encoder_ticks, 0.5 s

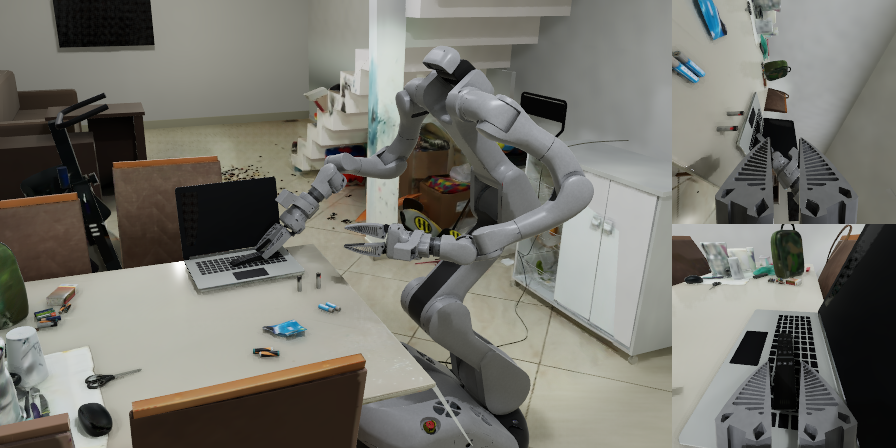R joints -60 -33 -10 -126 51 -53 -32, 551 -185 52, 76 11 -65, 15 -99 1, 52. L joints 105 27 -1 -124 -97 17 -26, 350 82 173, 82 -58 2, -4 -2 100, 48. Camera 972 1692 843, -32 -88 -34, -94 34 0
1365,1673,1929,609,2627,1446,1689,52,3245,2356,2037,633,945,2247,1752,48

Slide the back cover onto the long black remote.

1346,1683,1991,525,2696,1368,1638,53,3245,2356,2037,633,945,2247,1752,50
